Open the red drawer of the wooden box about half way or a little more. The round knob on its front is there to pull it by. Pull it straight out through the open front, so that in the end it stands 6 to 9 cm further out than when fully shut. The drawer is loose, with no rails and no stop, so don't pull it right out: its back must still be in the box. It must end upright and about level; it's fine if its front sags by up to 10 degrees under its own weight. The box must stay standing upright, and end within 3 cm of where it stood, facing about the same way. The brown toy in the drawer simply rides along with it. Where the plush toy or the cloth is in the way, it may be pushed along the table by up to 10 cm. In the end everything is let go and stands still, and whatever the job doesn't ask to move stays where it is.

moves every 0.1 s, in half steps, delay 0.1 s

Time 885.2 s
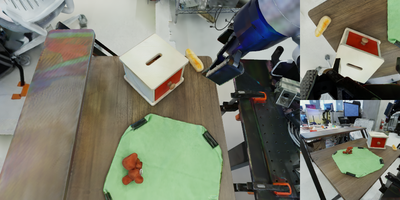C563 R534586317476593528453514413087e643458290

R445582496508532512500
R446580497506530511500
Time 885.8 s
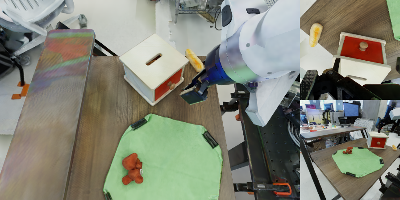C563 R527602316477590536437514424087e624463296

R472530507507514504500
R476526508507512504500
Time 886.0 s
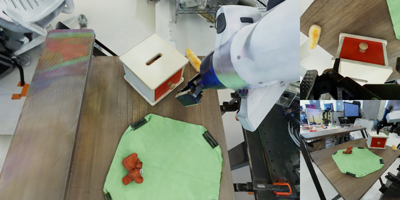C563 R526604316477590538434515426087e621465296

R478520510506510505500
R479518511506510505500
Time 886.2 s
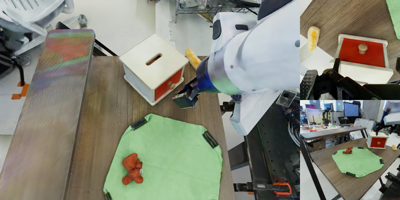C563 R525606316478589539432515428087e619466297

R482516511506508505500
R482516511506508503500
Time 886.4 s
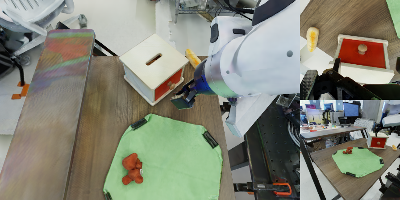C563 R525608316478589541431515430087e617467297

R484514509506508503500
R485508508504506504500
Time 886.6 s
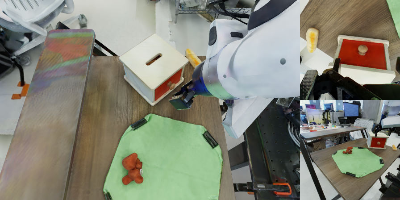C563 R524609316478588542429515431087e616467297

R488504508503504503500
R489500509
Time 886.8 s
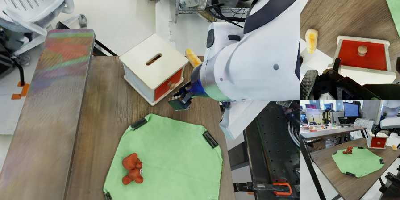C563 R524610316479588542428515432087e615468297

R489498509
R491496508
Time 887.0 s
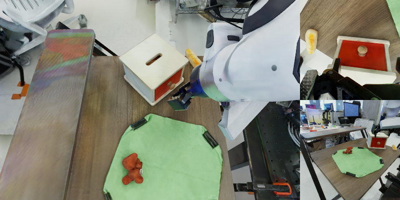C563 R524610317479588542428515432087e614468297

R492498506
R493498505
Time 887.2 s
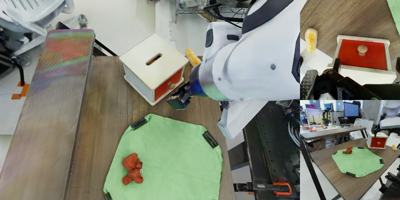C563 R523610317479588542428515432087e614468297

R495500503
hold
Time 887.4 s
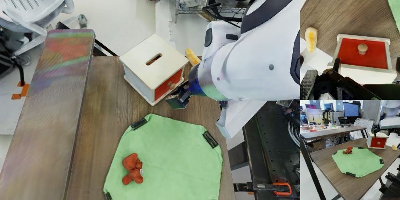C563 R523610317479588543428515433087e614468297

hold
hold
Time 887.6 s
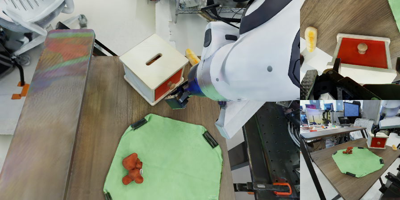C563 R522610317478588543428516433087e614469297

hold
hold
R496522510500500500487
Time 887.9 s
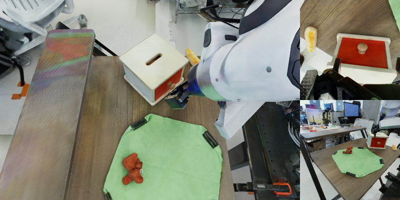C563 R522610318478587543428516433087e614469297

R491548519500500500487
R487564526500500500477
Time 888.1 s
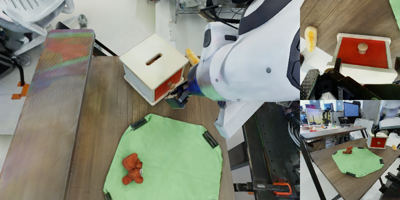C563 R522611318478587544428516433080e613469298

R483572525499498499487
R480566520497498500488
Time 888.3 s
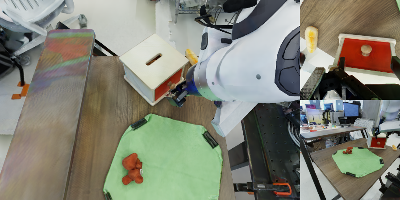C563 R522615321479587545428517433070e610471299

R479554511496498502487
R481542507495498503491
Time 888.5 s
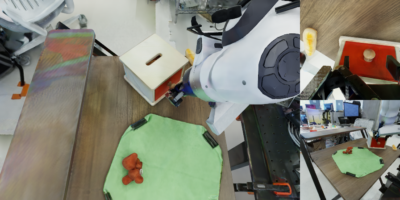C563 R521620323479586546428518433062e606474300

R482532502495498503491
R486526501493498502500
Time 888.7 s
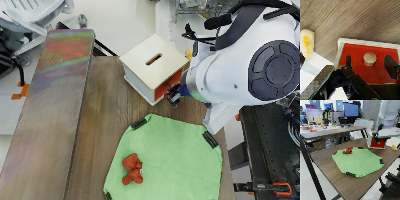C563 R520623325479586546428518433054e604476301

R487520499493498502500
R490518499493498502496
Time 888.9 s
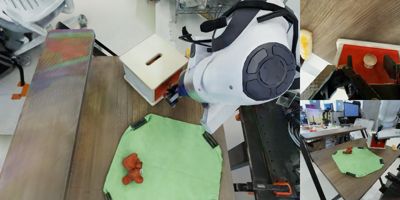C563 R520625325479586546428518433053e602478301

R490518499
R492520500
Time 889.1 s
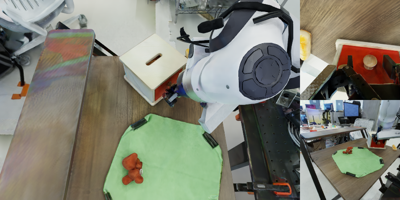C563 R519626326479586546428518433050e601479302

R491516498
R494512495
